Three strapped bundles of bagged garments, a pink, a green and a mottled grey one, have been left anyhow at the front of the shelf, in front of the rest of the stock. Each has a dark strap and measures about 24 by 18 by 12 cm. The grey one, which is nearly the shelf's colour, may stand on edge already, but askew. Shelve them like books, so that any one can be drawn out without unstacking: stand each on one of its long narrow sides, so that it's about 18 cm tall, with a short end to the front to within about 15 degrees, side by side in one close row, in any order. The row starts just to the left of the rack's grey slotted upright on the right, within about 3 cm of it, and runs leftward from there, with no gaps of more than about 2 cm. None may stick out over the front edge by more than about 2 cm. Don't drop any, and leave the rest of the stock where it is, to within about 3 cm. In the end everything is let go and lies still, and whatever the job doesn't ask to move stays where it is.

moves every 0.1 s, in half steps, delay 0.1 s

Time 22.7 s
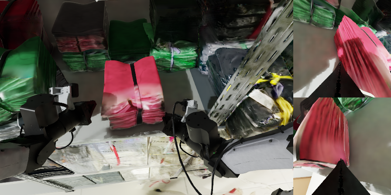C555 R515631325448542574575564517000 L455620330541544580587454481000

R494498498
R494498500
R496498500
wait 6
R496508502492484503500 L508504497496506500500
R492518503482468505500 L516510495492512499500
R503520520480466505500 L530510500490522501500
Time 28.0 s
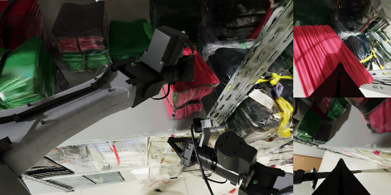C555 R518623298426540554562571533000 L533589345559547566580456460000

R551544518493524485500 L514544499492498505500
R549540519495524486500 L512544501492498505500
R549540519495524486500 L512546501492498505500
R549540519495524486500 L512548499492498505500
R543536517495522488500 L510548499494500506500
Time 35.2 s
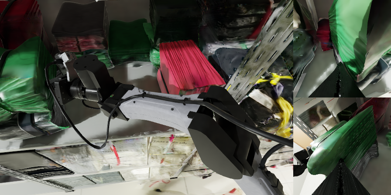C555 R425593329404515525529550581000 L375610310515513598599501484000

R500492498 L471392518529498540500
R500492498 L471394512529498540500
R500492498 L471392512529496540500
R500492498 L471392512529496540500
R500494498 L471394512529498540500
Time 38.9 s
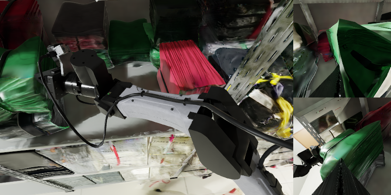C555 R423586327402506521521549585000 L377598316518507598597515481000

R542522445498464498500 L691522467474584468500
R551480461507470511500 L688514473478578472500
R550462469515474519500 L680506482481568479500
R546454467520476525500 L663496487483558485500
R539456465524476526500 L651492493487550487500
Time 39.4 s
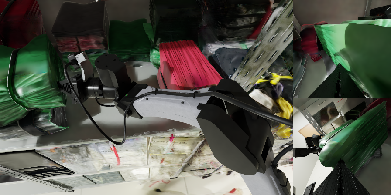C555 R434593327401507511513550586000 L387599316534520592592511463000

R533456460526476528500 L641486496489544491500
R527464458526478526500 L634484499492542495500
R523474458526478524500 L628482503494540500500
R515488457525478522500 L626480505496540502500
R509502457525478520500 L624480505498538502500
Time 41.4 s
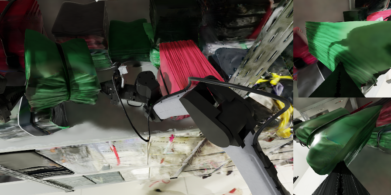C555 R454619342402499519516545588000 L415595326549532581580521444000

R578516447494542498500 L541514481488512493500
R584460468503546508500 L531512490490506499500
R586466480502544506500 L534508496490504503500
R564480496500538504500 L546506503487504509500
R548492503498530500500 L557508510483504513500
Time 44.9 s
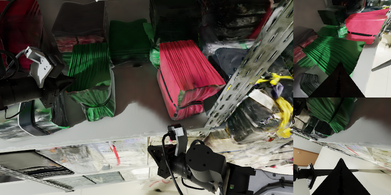C555 R501624291425544549565563543000 L447591331562546564564517425000

hold
L486508495486498499500
L473518488472494498500
L442524496454484499500
L416542502436476498500
L409568518424468499500
L410594524418464498500
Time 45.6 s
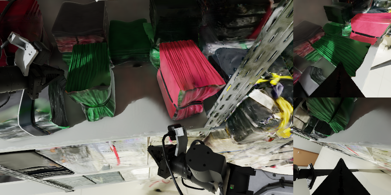C555 R501624291425544549565563543000 L438586334557552564571509430000

L432614525414462498500
L446622528412460496500
L466630530412460494500
L480638531414458494500
L500646528414458492500
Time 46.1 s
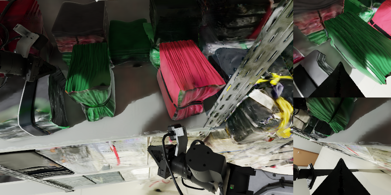C555 R501624291425544549565563543000 L426596346545572552583486447000

L520650527416460490500
L526638524427466489500
L527626520437468490500
L538590499453478491500
L553562486468488492500
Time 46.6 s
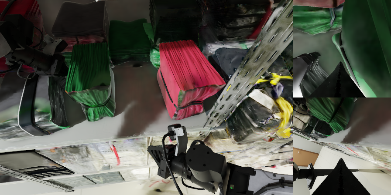C555 R501624291425544549565563543000 L428616360541585533591466475000

L572540473477500486500
L584534470481508479500
L602532471490512473500
L628530471496518468500
L649532466499522464500
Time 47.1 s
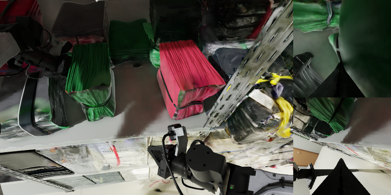C555 R501624291425544549565563543000 L432618360542584533591461482000

L669534464499528462500
L678536454497532462500
L678538446493534461500
L663540437487532463500
L645542432482530467500
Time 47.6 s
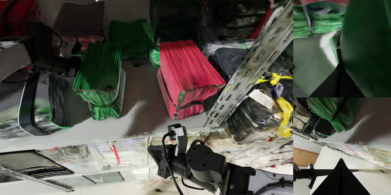C555 R501624291425544549565563543000 L444618362550576542587456475000

L625544429478528470500
L611544428474526474500
L601544427471524478500
L596544424469524480500
L555550436471516486500
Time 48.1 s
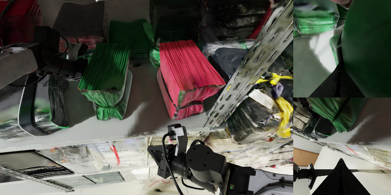C555 R501624291425544549564563543000 L449619362554573543584454473000

L516554447472510494500
L518554447472510492500
L522552447472510492500
L522552449474510492500
L521552451474510492500
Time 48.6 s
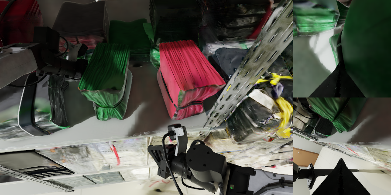C555 R501624291425544549564563543000 L449619361554573542584453473000

L523552452474510492500
L523550452474510492500
L523546456478510494500
L521542461480510495500
L522534469484508497500
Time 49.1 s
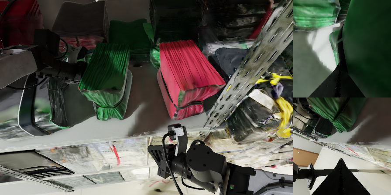C555 R501624291425544549565563543000 L449621359555574539583451474000

L522530475486508497500
L520528477486506497500
L520528477486506495500
L519522481490506495500
L519516487492504497500
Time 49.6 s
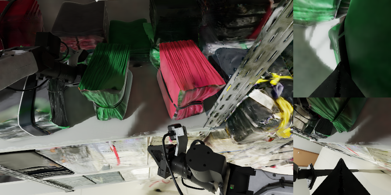C555 R501624291425544549565563543000 L449623357556575536583450475000

L519514487492504497500
L519514487494504498500
L519512489494504498500
L517512489494504498500
L517512489494504498500
L517510489494504498500
L517510489494504498500
L517510491494504498500
L517508491496504498500
L517508491496504498500
L517508491496504498500
L517506491496504498500
L517506491496504498500
L517506491496504498500
L517506491496504498500
L517506491
L517504493
L517504493
L510510505522514506500
L501514516545524511500
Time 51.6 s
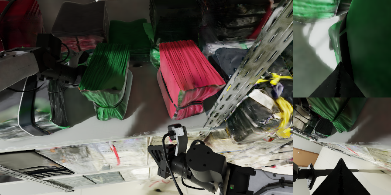C555 R501624291425544549565563543000 L449625356556575534583450475000

L493522512557532518500
L484502521571536521500
L498468528561528514500
L510442533550520505500
L542416531543518491500
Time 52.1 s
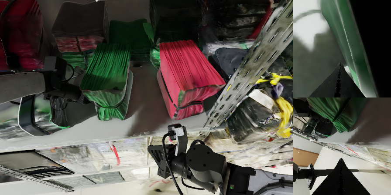C555 R501624291425544549565563543000 L450640348557576531580457457000

L573408517539524481500
L601406511544528477500
L624404507544528473500
L626404511548524475500
L611406520550518479500
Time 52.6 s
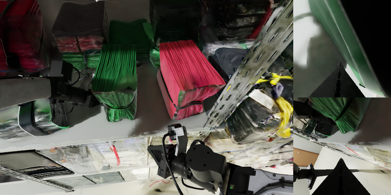C555 R501624291425544549565563543000 L460640344565571529573455449000

L592404531551510482500
L579406540553504484500
L575404543555500486500
L577404545555500486500
L579406546553498484500
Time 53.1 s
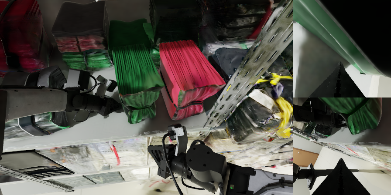C555 R501624291425544549565563543000 L476640338572563528565452440000

L579406546553496484500
L573408547553496486500
L567410547551494486500
L561412548547492485500
L567416545545494485500
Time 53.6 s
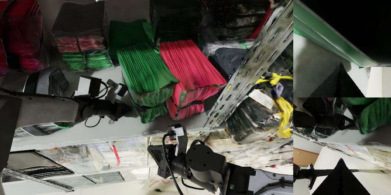C555 R501624291425544549565563543000 L486640335575559530561454436000

L563418545543494487500
L500500500500500500500
L500500500
hold
L502496502
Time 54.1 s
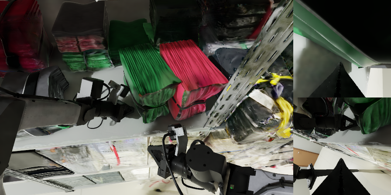C555 R501624291425544549565563543000 L488640335576557531561454436000

L502496502
L502496502
L502496502
L502498502
L502496502
L494492496498500500500
L485490487496502500500
L465464488500500502500
L440438496506496504500
R500498502 L406430499519472511500
L385424506533452514500
R484496505502502502500 L361420502543436515500
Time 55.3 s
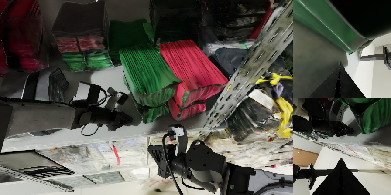C555 R501624291425544549565563543000 L485640321577560519558446439000

R469496510 L353416514549424517500
R429502517 L344414519549418517500
R388502522 L340414521549416517500
R356502528500498506500 L336418519547418517500
R345504533495496508500 L333426510545418517500
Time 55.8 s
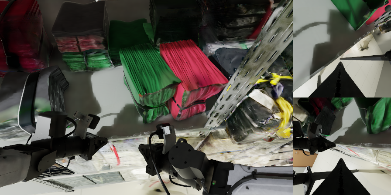C555 R491627293426546549566562542000 L464638301563567541577453457000

R347510541491494509500 L331430506543422517500
R349518540487492507500 L330438494537424517500
R353530538482486505500 L330438494535428516500
R359540540478482502500 L330440490535430516500
R365548545474478502500 L328434492541436521500
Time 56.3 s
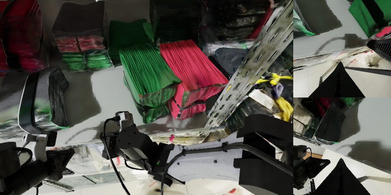C555 R459626303421540546559569542000 L438632291539561568590460485000

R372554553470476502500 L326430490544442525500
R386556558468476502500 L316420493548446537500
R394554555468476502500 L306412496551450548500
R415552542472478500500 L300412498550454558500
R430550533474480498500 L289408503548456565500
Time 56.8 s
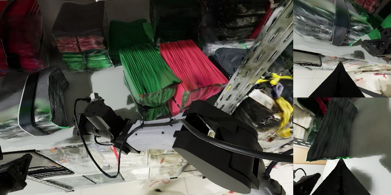C555 R433628318413537534548578539000 L409627286507549587592462514000

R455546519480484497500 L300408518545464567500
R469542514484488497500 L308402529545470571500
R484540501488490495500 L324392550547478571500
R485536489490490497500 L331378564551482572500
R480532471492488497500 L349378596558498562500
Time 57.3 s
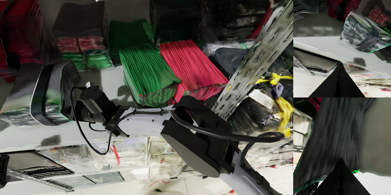C555 R428629329413537531547582534000 L389631288496540592590462521000

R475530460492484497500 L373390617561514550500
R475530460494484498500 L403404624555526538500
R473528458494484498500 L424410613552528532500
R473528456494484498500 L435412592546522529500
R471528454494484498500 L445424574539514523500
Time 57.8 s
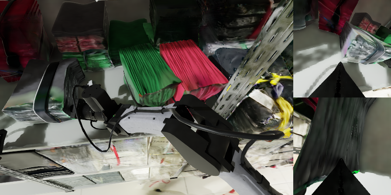C555 R429630330413538532548582533000 L380630308513521597592461496000

R471528452494482498500 L444430550531502522500
R469528452494482500500 L437434536527492522500
R469528452494482500500 L432436521522484524500
R469528452494482500500 L431438513520480525500
R469528452494482500500 L433440509520478527500
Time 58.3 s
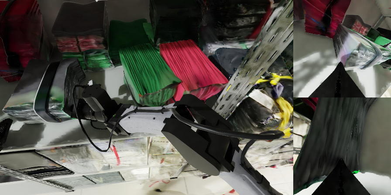C555 R429630331413538532548582532000 L381629317529512595588459478000

R469528452494482500500 L431440509520478527500
R469528452494482498500 L431440509520478527500
R469528452494482500500 L431440509520478527500
R469528452494482500500 L437444510518480527500
R469528452494482500500 L447454506514480523500
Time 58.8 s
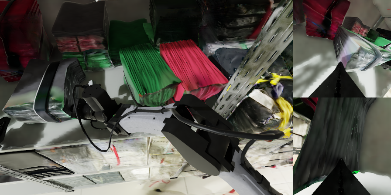C555 R429630331413538532548582532000 L379626318529510595589461477000

R469528452494482500500 L460462503513484519500
R469528452494482500500 L476468504511488517500
R469528452494482500500 L484472503509494513500
R469528452494482500500 L492480503505496508500
R469528452494482500500 L498488502
